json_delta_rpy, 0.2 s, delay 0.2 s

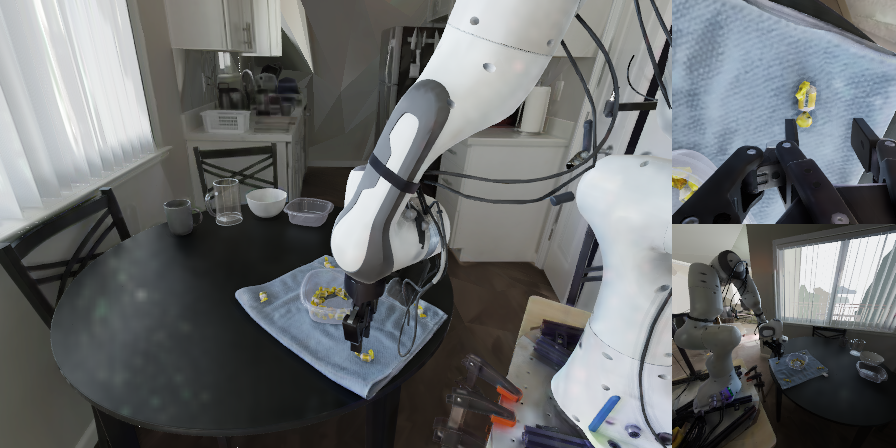R 392 97 62, 0 2 -100, -18 98 2, 40. Camera 139 569 548, 51 -76 -41, -83 -56 2

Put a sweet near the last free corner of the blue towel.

{"arm": {"position": {"x": -0.8, "y": -1.2, "z": -0.1}, "rotation": {"roll": 0.2, "pitch": 0.1, "yaw": -0.8}}}
